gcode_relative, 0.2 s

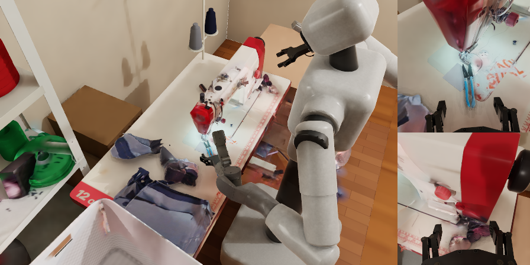R 264 -426 173, 76 33 -56, 39 -92 -1, 72. L 324 124 60, 57 -63 -53, -74 -68 0, 72. Camera 0 828 1080, 32 -57 -75, -88 -48 -1

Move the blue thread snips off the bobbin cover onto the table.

T2 G91 G1 X5.6 Y-8.4 Z-13.4 A0.0 B0.0 C0.4 S45.2
